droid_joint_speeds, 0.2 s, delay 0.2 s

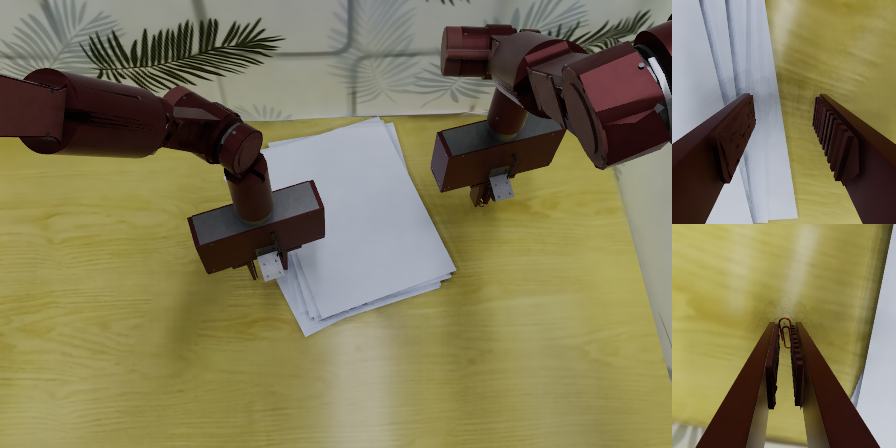R joints -137 -110 -95 88 -157 -49 -18, 539 -250 46, -3 -1 -100, -24 97 -1, 7. L joints 158 -105 -107 -77 19 -36 -53, 441 66 39, 0 0 -100, -30 95 0, 37. Camera 62 -17 893, 46 -2 -89, -4 -100 0

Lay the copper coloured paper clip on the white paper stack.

[0.00, 0.00, 0.07, -0.04, 0.00, -0.01, -0.41, 0.96, 0.02, -0.02, 0.00, 0.05, -0.01, -0.03, 0.00, 0.60]
